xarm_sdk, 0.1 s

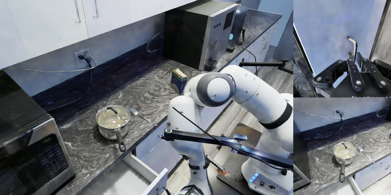R 297 483 -129, 77 24 -60, -62 2 -79, 17. Camera 57 716 798, 51 -60 -62, -76 -65 0
arm.set_servo_cartesian([297.1, 483.0, -129.4, -127.1, 9.4, -79.4])
arm.set_gripper_position(163)

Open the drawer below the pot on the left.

arm.set_servo_cartesian([282.0, 477.4, -121.6, -128.3, 9.5, -79.2])
arm.set_gripper_position(266)
